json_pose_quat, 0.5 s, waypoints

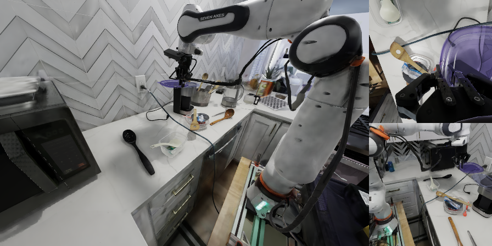R 599 -91 299, 13 -3 -99, 96 -25 14, 20. Camera 160 493 480, 48 -70 -53, -80 -59 6
{"arm": {"position": [0.599, -0.091, 0.299], "rotation": [0.051, 0.789, 0.610, 0.046], "gripper": 0.020}}

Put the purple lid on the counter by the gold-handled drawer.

{"arm": {"position": [0.618, 0.100, 0.218], "rotation": [0.057, 0.780, 0.622, 0.045], "gripper": 0.000}}
